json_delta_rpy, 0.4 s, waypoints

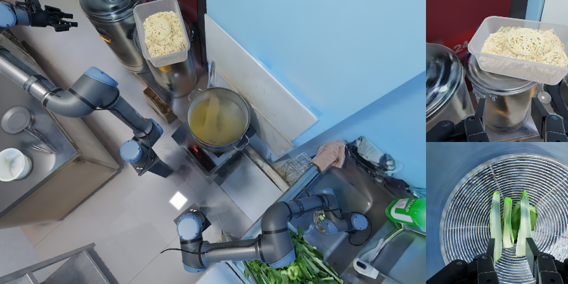R 665 -777 58, 0 -1 -100, -97 -26 0, 34. L 199 826 656, 81 -11 -58, -14 -99 0, 50. Camera 182 -223 1510, 16 19 -97, 77 -64 0

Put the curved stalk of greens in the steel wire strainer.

{"right": {"position": {"x": -21.6, "y": 28.1, "z": 144.4}, "rotation": {"roll": -0.4, "pitch": -0.3, "yaw": -0.4}}, "left": {"position": {"x": -0.2, "y": 0.2, "z": 0.0}, "rotation": {"roll": 0.1, "pitch": 0.0, "yaw": 0.0}}}
